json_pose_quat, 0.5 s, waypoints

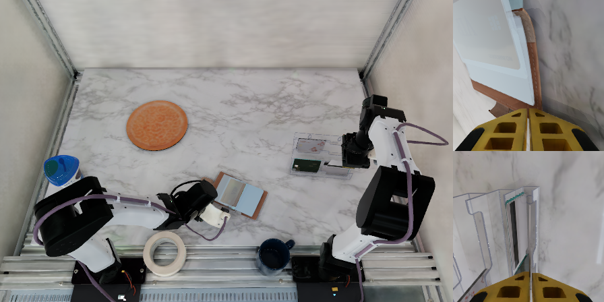R 287 -378 112, 9 1 -100, -99 12 -9, 0. L 219 35 13, 56 -33 -76, -60 46 -65, 0. Camera -164 -6 944, 51 -2 -86, -1 -100 1
{"right": {"position": [0.287, -0.378, 0.112], "rotation": [0.037, -0.663, 0.747, -0.025], "gripper": 0.000}, "left": {"position": [0.219, 0.035, 0.013], "rotation": [0.186, -0.428, 0.834, -0.294], "gripper": 0.000}}

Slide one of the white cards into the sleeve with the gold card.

{"right": {"rotation": [0.038, -0.663, 0.748, -0.024]}, "left": {"position": [0.225, 0.021, 0.031], "rotation": [0.179, -0.433, 0.820, -0.329]}}
